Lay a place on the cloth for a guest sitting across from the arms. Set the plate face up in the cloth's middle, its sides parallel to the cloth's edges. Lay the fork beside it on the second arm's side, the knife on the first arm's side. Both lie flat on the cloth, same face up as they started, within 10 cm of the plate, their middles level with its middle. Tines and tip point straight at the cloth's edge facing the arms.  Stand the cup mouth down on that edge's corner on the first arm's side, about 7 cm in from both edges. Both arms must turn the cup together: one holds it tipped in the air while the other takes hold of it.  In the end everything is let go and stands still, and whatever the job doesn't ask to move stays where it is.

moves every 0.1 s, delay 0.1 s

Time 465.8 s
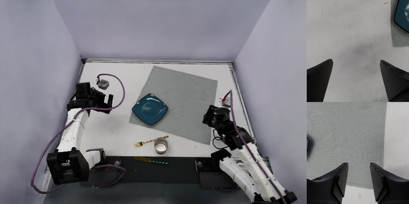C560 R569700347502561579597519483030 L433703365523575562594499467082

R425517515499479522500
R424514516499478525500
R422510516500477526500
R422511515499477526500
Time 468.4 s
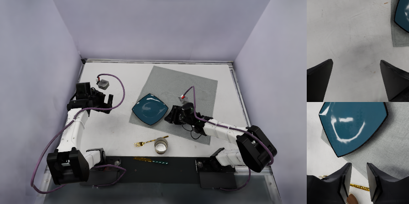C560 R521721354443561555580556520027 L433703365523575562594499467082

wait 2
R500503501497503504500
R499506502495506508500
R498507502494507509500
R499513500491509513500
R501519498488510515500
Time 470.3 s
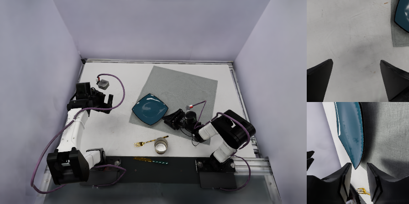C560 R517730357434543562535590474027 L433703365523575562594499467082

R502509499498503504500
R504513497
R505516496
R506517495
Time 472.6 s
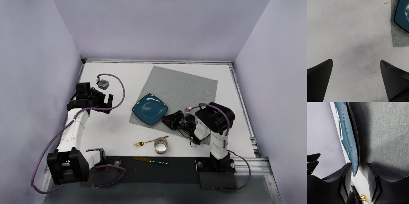C560 R515735359433537564527593475026 L433703365523575562594499467082

R500506500494501496500
R495504504494501495500
R490503509495501495500
R490503509496501496500
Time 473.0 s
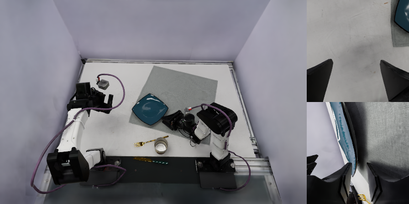C560 R514735360434541562530591472026 L433703365523575562594499467082

R491501509498501497500
R493500507
R493498507
R493497507
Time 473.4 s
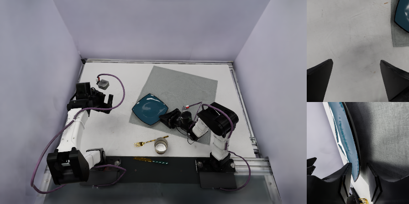C560 R511735362434543562531590470026 L433703365523575562594499467082

R493496508
R494495508
R495495507
R497495505
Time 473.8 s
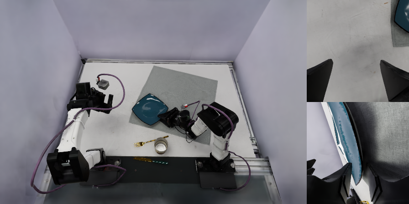C560 R510735363435545561532589469026 L433703365523575562594499467082

R498495503
R499495502
R499495502
R499495502
R499495502
R499495502
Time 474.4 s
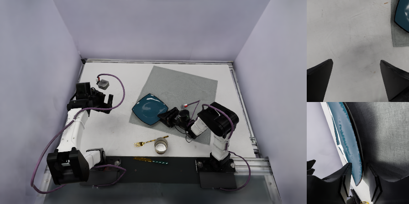C560 R510735363435545561533589469026 L433703365523575562594499467082

R499495502
R499496502
R499497502
R499498501
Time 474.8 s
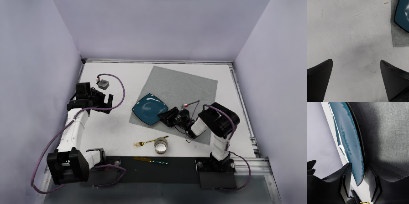C560 R510734363436545562533589469026 L433703365523575562594499467082

R499499501
hold
R499498501
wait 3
R499499501501499501474
R499499500501499501474
R500499500501499501484
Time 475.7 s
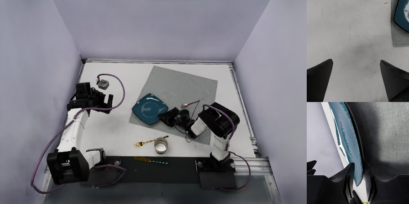C560 R510735364436545562532589469004 L433703365523575562594499467082

hold
hold
hold
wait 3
R499498500
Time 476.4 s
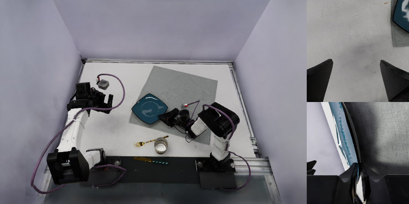C560 R510735364436545562532589469005 L433703365523575562594499467082

R499498500
R499498500
R499498499
hold
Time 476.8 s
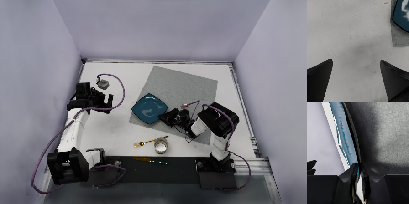C560 R510735364435544562532590470005 L433703365523575562594499467082

hold
R501492497498500499496
R503486495496500498496
R502470494497499499496
R500456494499498501496
R502447496503494504496
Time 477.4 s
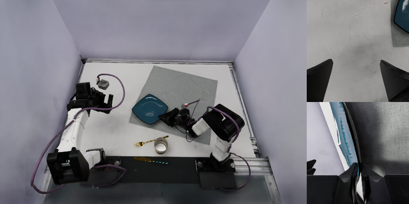C560 R511731362436548560535588467005 L433703365523575562594499467082

R504442500506492506496
R516451508506489505496
R526460515505487504496
R521469514504488503496
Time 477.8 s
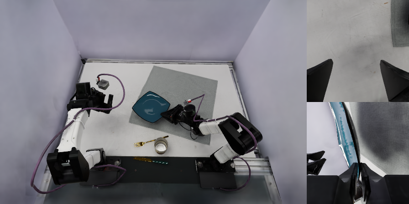C560 R516720362431545556534589471005 L433703365523575562594499467082

R522476514504486503496
R522480510504483503496
R525482510503481504496
R531486515502481504496
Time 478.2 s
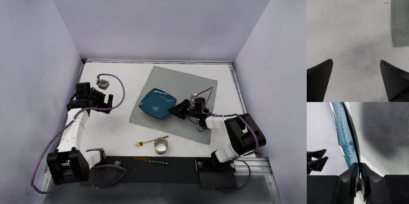C560 R527718368426544551536590475005 L433703365523575562594499467082

R532491514501480503496
R530495508499478503496
R529493505498478504496
R529492504498478505496
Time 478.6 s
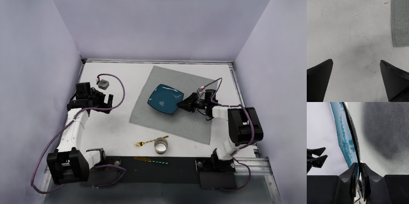C560 R540719378423545544540589480005 L433703365523575562594499467082

R528490502497479506496
R527490504497481507496
R525490504496484507496
R523489505496485509496
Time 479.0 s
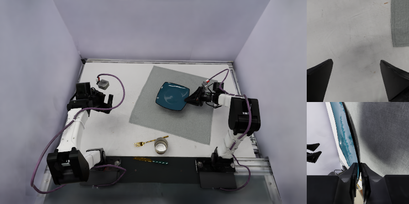C560 R552720387420547537546588489005 L433703365523575562594499467082

R515487498495488510496
R513490498495490511496
R513494497494492511496
R508501497493494512496
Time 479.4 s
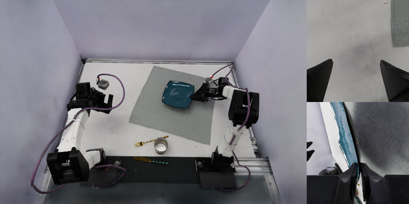C560 R561724393419549533550586494005 L433703365523575562594499467082

R505506495493496511496
R498499488493496512496
R492497487493496512496
R491496488493496512496
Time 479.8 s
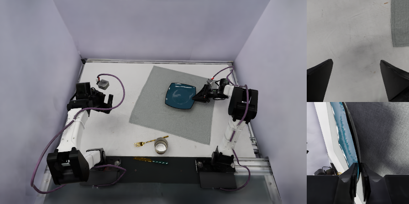C560 R564731395419550532551586494005 L433703365523575562594499467082

R491497488493497511496
R491498488493497510496
R492500488493498509496
R493502487492498508496
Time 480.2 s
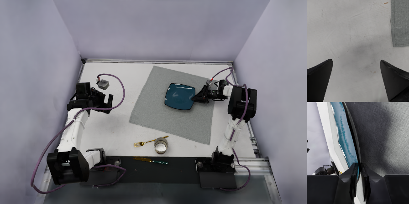C560 R564732395417547531548588495005 L433703365523575562594499467082

R493504486491498507496
R493506485490498507496
R494508484490499506496
R495509484489499505496
